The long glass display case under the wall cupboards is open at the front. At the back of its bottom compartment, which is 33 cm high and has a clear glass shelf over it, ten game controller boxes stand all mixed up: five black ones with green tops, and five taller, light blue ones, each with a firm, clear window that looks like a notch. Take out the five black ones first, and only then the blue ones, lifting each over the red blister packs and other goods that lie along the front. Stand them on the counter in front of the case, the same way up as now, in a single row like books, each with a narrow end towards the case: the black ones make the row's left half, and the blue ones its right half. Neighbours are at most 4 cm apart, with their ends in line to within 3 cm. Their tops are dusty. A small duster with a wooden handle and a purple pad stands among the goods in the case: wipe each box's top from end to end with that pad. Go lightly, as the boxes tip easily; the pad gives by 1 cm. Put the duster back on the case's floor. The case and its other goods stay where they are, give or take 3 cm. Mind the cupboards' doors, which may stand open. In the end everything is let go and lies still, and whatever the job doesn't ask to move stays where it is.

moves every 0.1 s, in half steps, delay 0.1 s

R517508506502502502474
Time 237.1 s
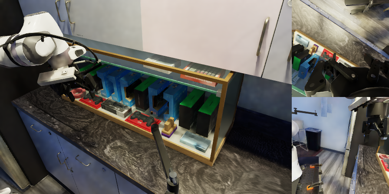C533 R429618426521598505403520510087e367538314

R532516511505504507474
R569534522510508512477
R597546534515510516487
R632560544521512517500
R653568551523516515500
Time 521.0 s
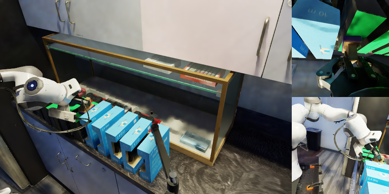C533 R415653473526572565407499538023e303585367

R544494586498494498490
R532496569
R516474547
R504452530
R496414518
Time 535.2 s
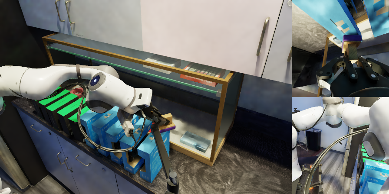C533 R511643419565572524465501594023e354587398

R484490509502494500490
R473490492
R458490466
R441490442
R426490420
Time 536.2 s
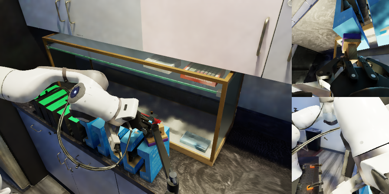C533 R501641399568570522466504594023e343583394

R427506441505492507490
R437508459506490508490
R455492482506490508490
R466478496507490506490
R474460505505492505490
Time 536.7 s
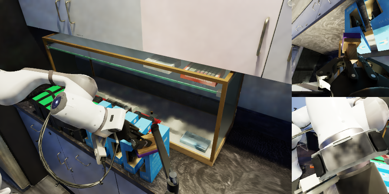C533 R492640388568570523465503594023e335580390

R478450507503492507490
R480462508503494507490
R482476508505494507490
R481492510505496507490
R482498508504496509490
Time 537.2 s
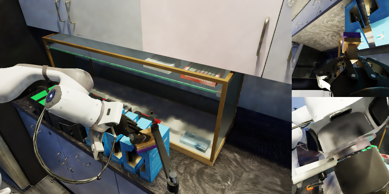C533 R492634388568569524464504593023e333578388

R484498509504496509490
R484498509505496507490
R486498507505496505490
R488500506503496505490
R493502503
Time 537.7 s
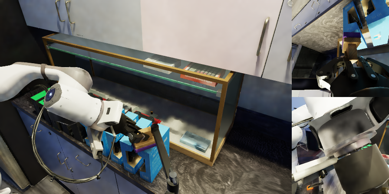C533 R490633389566571525463502593023e333576386

hold
hold
hold
hold
hold
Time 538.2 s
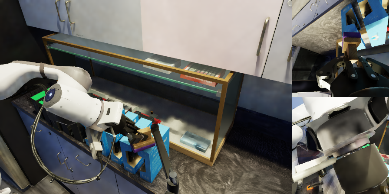C533 R489634389564572527462500592023e333574384

R498498520
R493498539499500496490
R482496580502498492490
R475496613502498490490
R469494641503498488490
R467490655503500484490
R464488660503500484490
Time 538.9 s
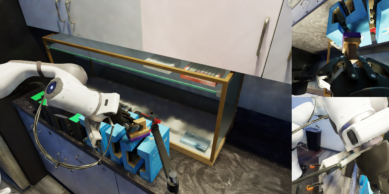C533 R484634406563571531457499590023e328576383

R464488660503500484490
R462488660503500484490
R463490658503500484490
R458492659503498486490
R455494662503498488490
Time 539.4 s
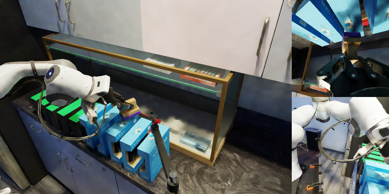C533 R473632438565567537451498587023e321583384

R452500661503496488490
R452504659503496488490
R452516651503496488490
R456524642503498488490
R459538636503498488490
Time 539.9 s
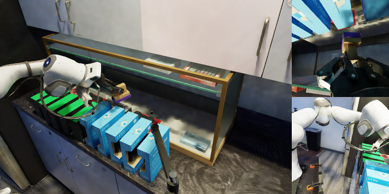C533 R460631468564564543445498583023e318591386

R462548633505500489490
R468560626504500491490
R473568619504500491490
R483570603502500490490
R490568590502500492490
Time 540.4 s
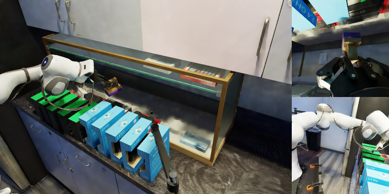C533 R447637492563561548441498580023e318600389

R497566577502500492490
R501562570501500494490
R502562566503500495490e539532529
R502564564503498497490e542526530
R504564566502496498490
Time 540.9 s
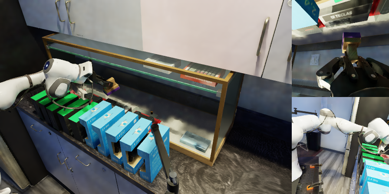C533 R442644506563559551438500578023e321608393

R503562568502494500490
R509558570502492500490
R512560572500490500490
R518562574498486500490e574514537
R524562575498484502490e584510537
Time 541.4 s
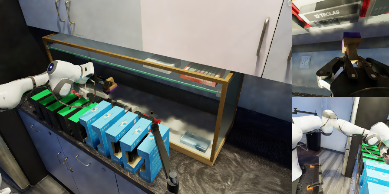C533 R438650518559559555432499574023e327610396

R528562576495480503490
R530558574494478507490
R529558570492478508490
R527564563492478510490
R523576554489480514490
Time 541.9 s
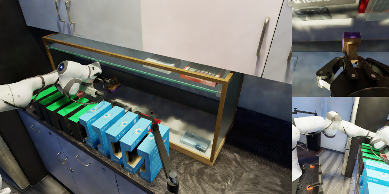C533 R442656530553561559424502565023e340612402

R521586546488482516490
R517594535486486515490
R517598524487490513490
R515596516487494511490
R512594509490496510490e556526508
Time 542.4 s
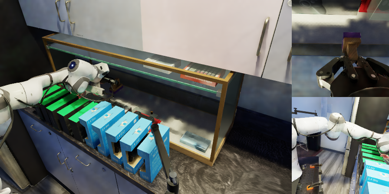C533 R444663538544567560418502558023e351614404

R512588503492498510490e546522506
R510578500493502511490
R511560498496502509490
R511552496498504508490
R510550494498504508490
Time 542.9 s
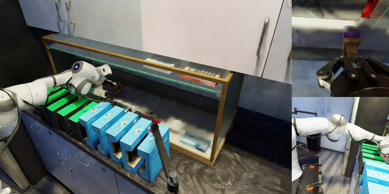C533 R444669539541570559417503555023e356615405

R510552492498504508490
R510552492498504508490
R512552490498504508490
R512544492499504506490
R509530496
